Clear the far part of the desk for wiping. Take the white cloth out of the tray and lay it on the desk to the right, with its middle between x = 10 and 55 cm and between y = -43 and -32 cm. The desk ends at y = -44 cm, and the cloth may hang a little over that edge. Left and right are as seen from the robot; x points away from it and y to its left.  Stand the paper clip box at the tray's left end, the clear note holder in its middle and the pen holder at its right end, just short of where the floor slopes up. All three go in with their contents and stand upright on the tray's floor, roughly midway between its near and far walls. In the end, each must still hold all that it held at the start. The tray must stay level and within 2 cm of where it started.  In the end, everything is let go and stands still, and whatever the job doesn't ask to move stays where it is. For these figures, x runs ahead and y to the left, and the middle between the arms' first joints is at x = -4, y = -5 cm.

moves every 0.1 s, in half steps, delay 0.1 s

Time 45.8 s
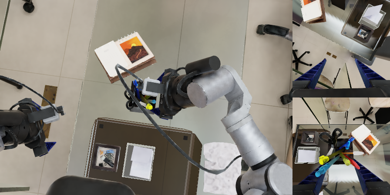C579 R506811307445583506512500599078e570747244 L431811284538591514534500406098e351733243

R500492504
R500492504
R500492504
R500494504
R499496502
hold
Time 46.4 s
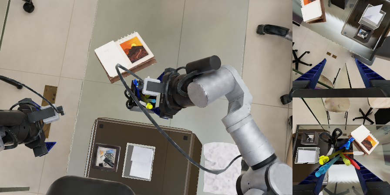C579 R506810308445583507512500599078e570747243 L431811284538591514534500406098e351733243

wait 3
R505496493
R511494485
R523488464
R534484449
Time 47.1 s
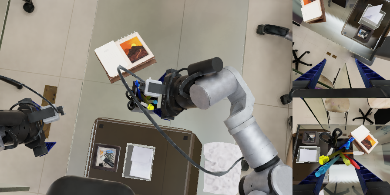C579 R508808304445583507512500599078e574745239 L431811284538591514534500406098e351733243

R547476433
R552472422
R552474416500502500490
R548478411
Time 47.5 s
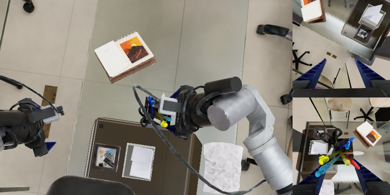C579 R519803289445583507512500599078e583739225 L431811284538591514534500406098e351733243

R540490404
R535498400e528460401
R526516396e519466402
R518528399498502499490
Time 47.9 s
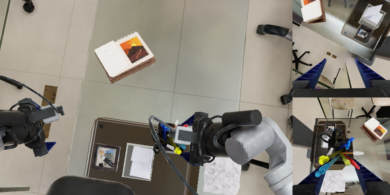C579 R527802270445583508513499599078e590730207 L431811284538591514534500406098e351733243

R511546411
R505558426497502501490
R499562454e489534459
R499564476e487554475
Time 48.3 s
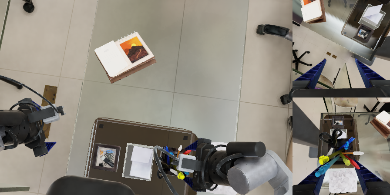C579 R528812256445583508513500599078e591728195 L431811284538591514534500406098e351733243

R497552492
R498540495
R497524501
R498516499
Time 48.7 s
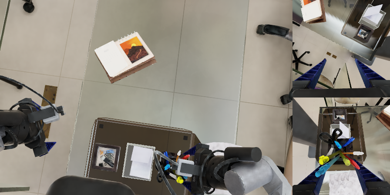C579 R528821255445583507514500599078e589735193 L431811284538591514534500406098e351733243

R498510499
R498508499
R497504501500500500519
R497502501500500500519
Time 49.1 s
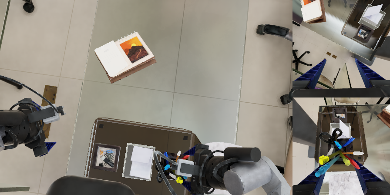C579 R528822255445583508514500599081e589736193 L431811284538591514534500406098e351733243

R498502499500500500514
R498504495
R497504497
R499502497
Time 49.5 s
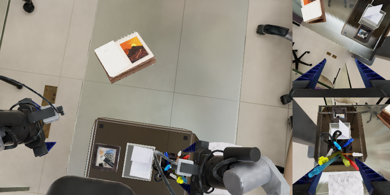C579 R528822255445583508514500599095e589736193 L431811284538591514534500406098e351733243

hold
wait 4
R507490499
R513482499
R527458498
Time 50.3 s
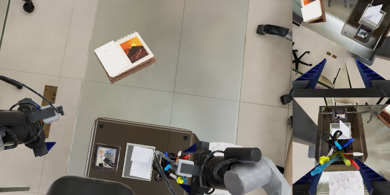C579 R529820255445583507514500599095e588736191 L431811284538591514534500406098e351733243

R537438494
R539428495
R533424499e447610454
R524442504505500504500e451596482
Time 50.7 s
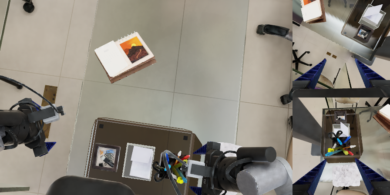C579 R536807252446584505514503599095e585741186 L431811284538591514534500406098e351733243

R513462510507500503500e474548500
R507482505
R501494503
Re504490500
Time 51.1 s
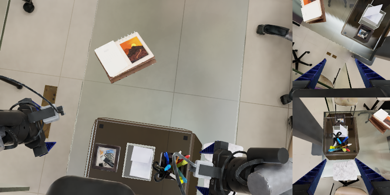C579 R538802253446584508515500599095e579752184 L431811284538591514534500406098e351733243

Re507486499
Re507486499
Re507486499
Re507486499
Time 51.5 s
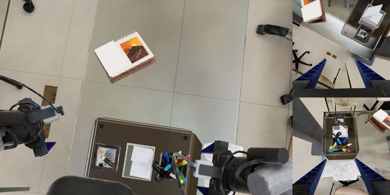C579 R538802253446584508515500599095e579752185 L431811284538591514534500406098e351733243

Re507486499
Re508486497
Re508486497
Re508486497
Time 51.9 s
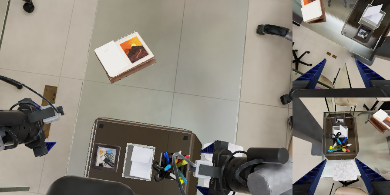C579 R538802253446584508515500599095e579752185 L431811284538591514534500406098e351733243

Re508486497
Re508486497
Re508486497
Re508486497
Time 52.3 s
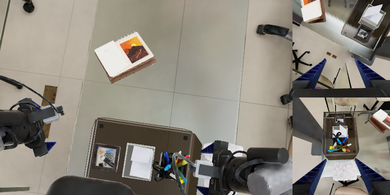C579 R538802253446584508515500599095e579752185 L431811284538591514534500406098e351733243

done
